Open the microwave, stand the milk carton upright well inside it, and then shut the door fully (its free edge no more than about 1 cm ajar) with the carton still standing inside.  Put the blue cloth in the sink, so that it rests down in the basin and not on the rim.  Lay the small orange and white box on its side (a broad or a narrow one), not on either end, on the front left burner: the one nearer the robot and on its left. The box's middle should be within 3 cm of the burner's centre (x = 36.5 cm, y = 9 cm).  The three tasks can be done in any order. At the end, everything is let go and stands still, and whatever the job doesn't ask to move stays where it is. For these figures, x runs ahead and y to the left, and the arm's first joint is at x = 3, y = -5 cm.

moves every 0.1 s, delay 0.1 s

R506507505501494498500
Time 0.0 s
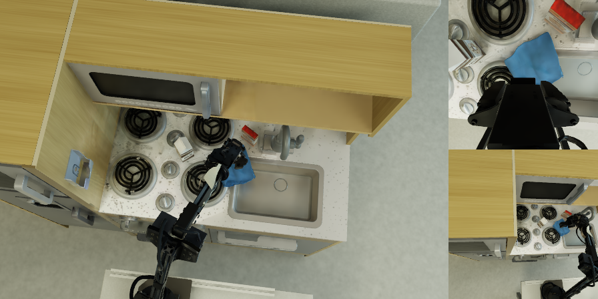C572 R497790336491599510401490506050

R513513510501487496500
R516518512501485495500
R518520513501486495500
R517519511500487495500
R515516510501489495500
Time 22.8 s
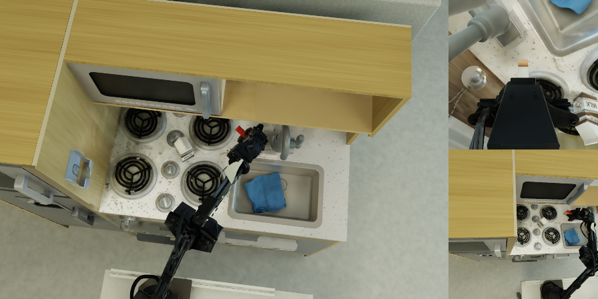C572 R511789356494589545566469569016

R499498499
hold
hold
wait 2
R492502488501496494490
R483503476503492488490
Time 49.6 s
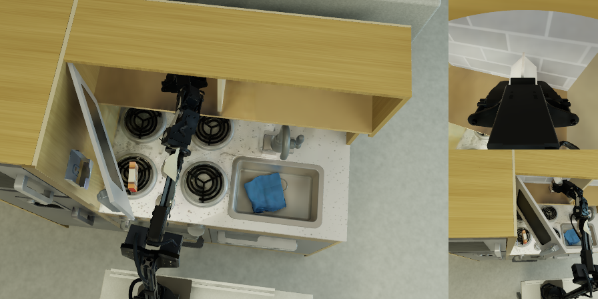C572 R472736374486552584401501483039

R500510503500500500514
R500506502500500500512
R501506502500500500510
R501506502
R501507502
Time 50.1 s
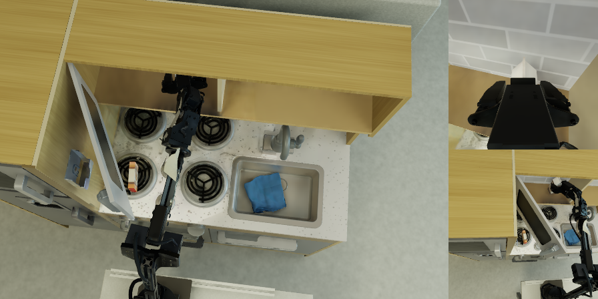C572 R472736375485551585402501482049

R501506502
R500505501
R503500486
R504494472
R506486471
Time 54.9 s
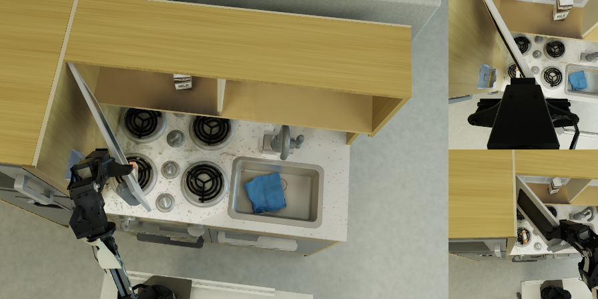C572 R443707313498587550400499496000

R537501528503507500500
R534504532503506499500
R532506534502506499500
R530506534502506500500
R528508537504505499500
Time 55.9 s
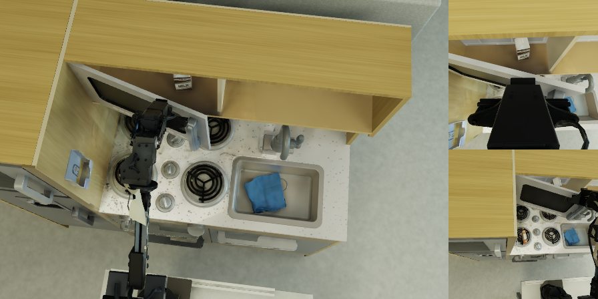C572 R468708342508575566401500513000

R511510535505503499500
R509509533505502498500
R505508527504501499500
R503508520502501500500
R502506514
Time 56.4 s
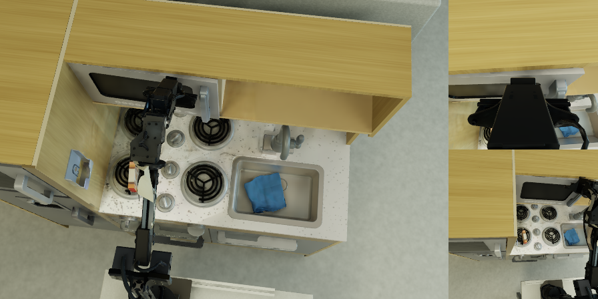C572 R471710354511570571401500515000

R502505511
R500495496501500499540
R499487483501500499540
R497482476501500500539
R495476470501500500519
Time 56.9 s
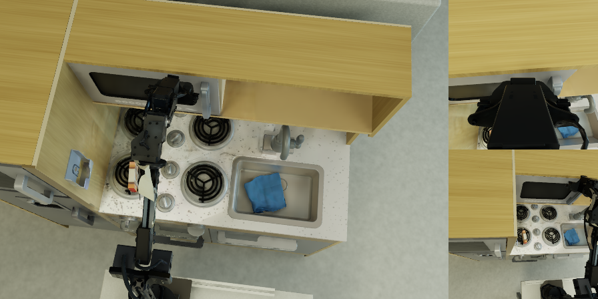C572 R472706351512569572401501516044

R496484481501499500506
R497495494
R498501501
R498502501
R498502501
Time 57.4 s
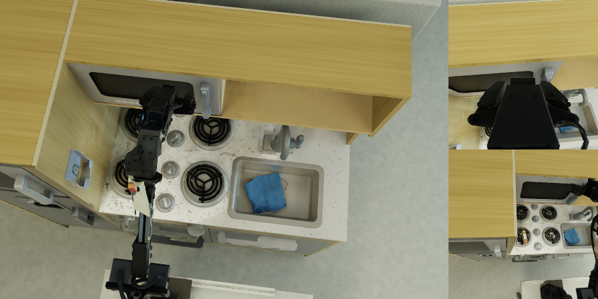C572 R471702345512568572401501516050

R498502502
R499502501
hold
hold
hold
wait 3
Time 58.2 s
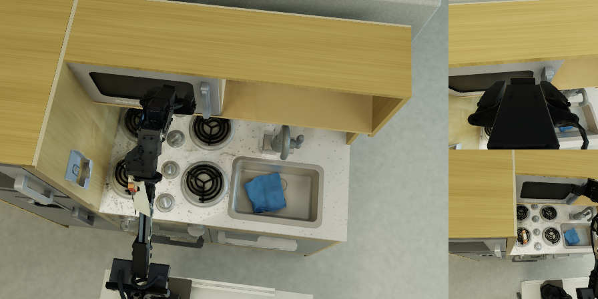C572 R471702345512568572401501516050

hold
hold
hold
hold
hold
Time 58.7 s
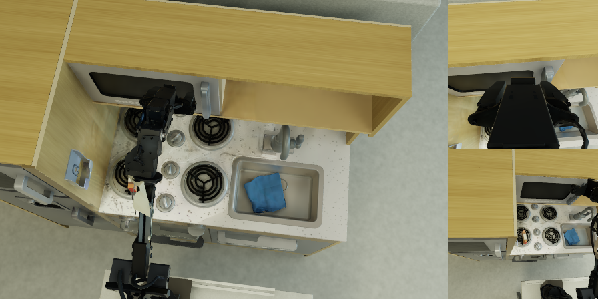C572 R471702345512568572401501516050

hold
hold
hold
hold
hold
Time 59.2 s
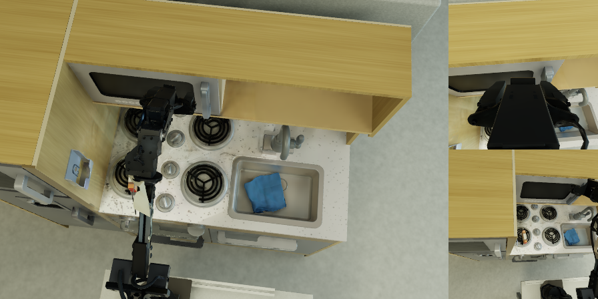C572 R471702345512568572401501516050

done
